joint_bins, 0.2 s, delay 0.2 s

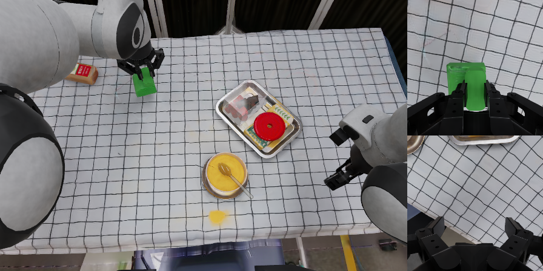R joints 24 -40 -44 -167 -36 129 -68, 303 -327 175, -1 0 -100, 58 -82 0, 85. L joints -5 27 -3 -107 2 134 -68, 630 164 124, -1 0 -100, 25 -97 0, 21. Camera 158 4 779, 38 -1 -93, -3 -100 0

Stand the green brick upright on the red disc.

128 128 128 128 128 128 128 255 123 126 127 127 128 127 121 1
